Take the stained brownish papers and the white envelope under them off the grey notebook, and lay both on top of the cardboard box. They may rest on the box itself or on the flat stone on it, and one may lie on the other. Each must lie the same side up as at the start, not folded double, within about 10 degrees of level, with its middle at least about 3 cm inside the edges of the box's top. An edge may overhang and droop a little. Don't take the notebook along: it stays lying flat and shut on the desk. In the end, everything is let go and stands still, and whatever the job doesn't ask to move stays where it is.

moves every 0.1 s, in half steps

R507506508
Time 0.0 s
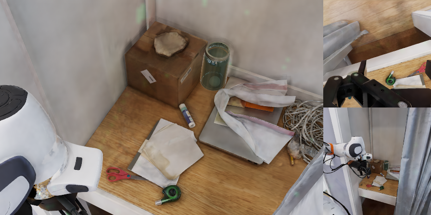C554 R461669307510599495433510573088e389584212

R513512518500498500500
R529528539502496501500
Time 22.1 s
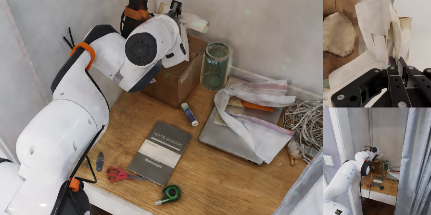C554 R513672458526548584528413541009e445639304

R461550463476504523491
R455560457471504523491
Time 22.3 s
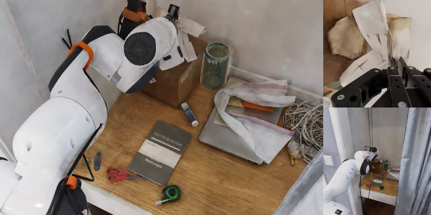C554 R510676457523553582532416545009e445636303

R455564453470504522491
R458568452471504520491
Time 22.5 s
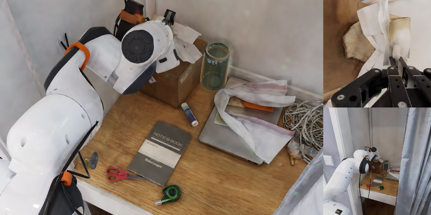C554 R506681455520558579536421550009e444633303

R462572452472504519491
R465574456473504517491
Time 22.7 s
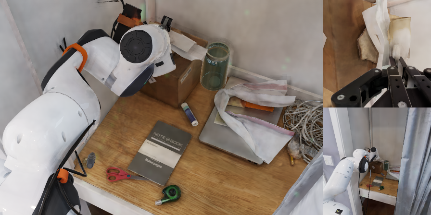C554 R503687453518564575539425554009e443631302

R468576459474504513491
R473572467476504510491
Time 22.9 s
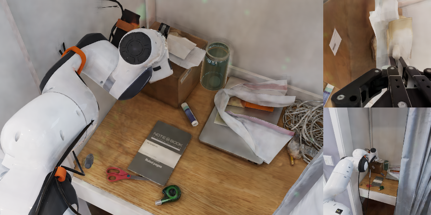C554 R501692450516568572541429558009e442630302

R476566473480504507491
R484546480484504507491
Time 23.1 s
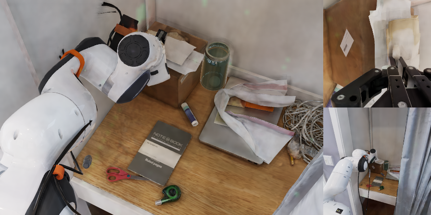C554 R499697449515571569542432560009e441630303

R492538486488504505491
R496534491491504504491
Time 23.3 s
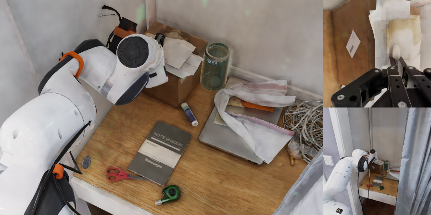C554 R498700448514572568542434562009e441630303

R499534493492504502491
R500528496493504501491
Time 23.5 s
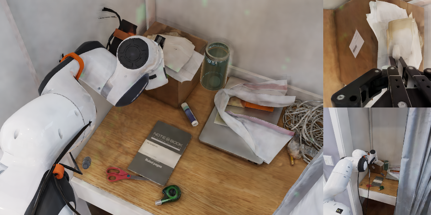C554 R497702448513573567543434562009e441631303

R502526501495504502491
R503524504
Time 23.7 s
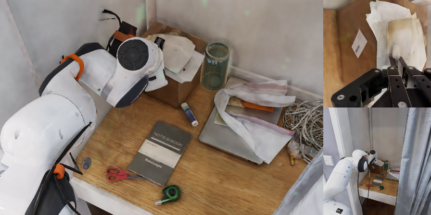C554 R497703447513573567543435563009e441631303

R504524505
R503524506
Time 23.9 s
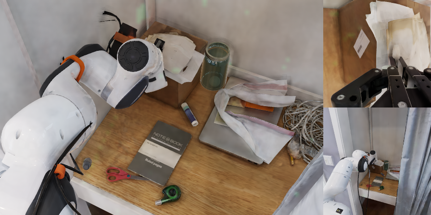C554 R497705447513574566543436563009e441632303

R505520507
R504518509
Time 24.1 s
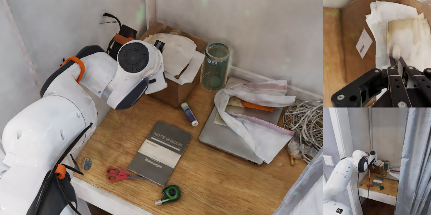C554 R497706447513574566543436564009e441632303

R506512510
R505508512
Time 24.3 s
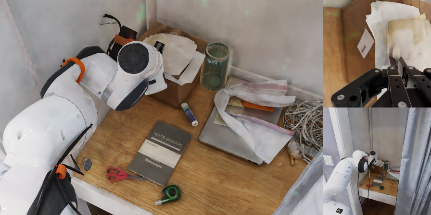C554 R496707447513574566543436564009e441632303

R507504513
R507502513
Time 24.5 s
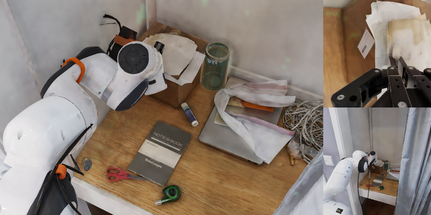C554 R496707447513574566543436564009e441632304

R507502513
R507502513
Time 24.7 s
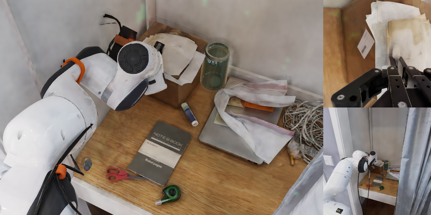C554 R496707447513574566544436563009e441633304

R508502511
R507502508
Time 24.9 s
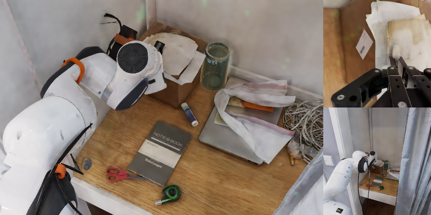C554 R497707448514574566544436563009e441634304

R504502505
R504502502
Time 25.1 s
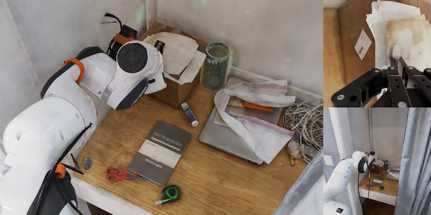C554 R497708449514574566545436562009e441635305

hold
hold
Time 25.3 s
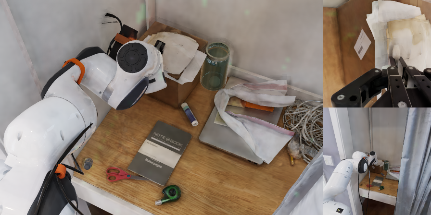C554 R497708449514574566544436562009e441635305

hold
hold
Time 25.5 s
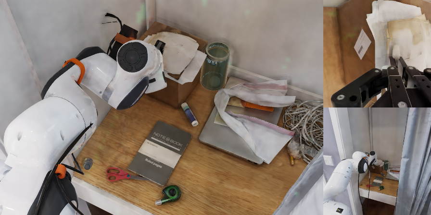C554 R497708449514574566544436563009e441635305

hold
hold
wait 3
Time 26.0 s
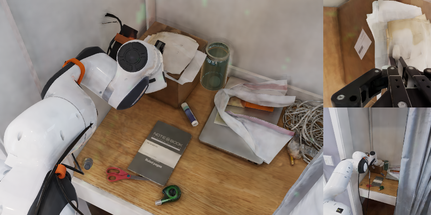C554 R497708449514574566544436563009e441635305

R499498497500498500514
R499498497500498500514
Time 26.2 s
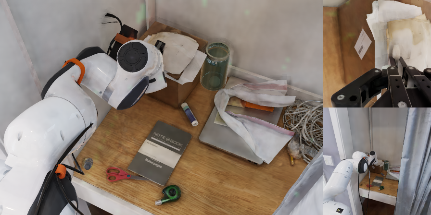C554 R497708449514574566544436563014e441635305

R499498497500498500514
R498498499500498500505
